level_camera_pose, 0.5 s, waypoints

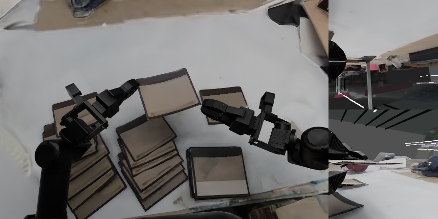R 133 554 293, -89 5 46, 6 100 1, 29. L -100 558 381, 66 14 74, 19 -98 2, 3. Camera 720, 0 89 45, 100 0 0
R533639323411505546506600501029 L475639345566514574519402502003

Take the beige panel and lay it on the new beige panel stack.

R528639326412505547506600501030 L475639345566514574519402502000
